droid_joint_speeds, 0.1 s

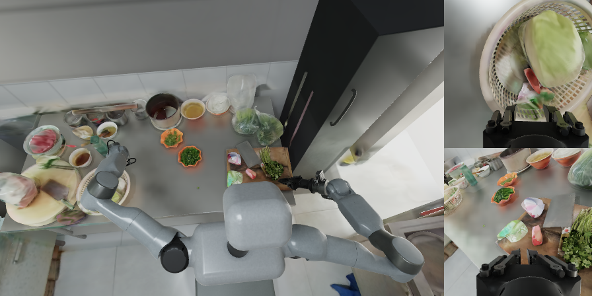R joints 22 -19 -80 113 75 -18 -43, 350 -292 210, 42 71 -57, 62 -68 -39, 14. L joints 122 42 -41 -67 28 -33 36, 508 682 178, 6 50 -86, -51 76 40, 47. Camera -88 39 1430, 48 -2 -87, -9 -100 -2

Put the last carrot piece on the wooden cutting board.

[0.00, 0.00, 0.00, 0.00, 0.00, 0.00, 0.00, 0.84, 0.25, 0.02, 0.02, 0.43, 0.18, -0.15, -0.28, 0.48]
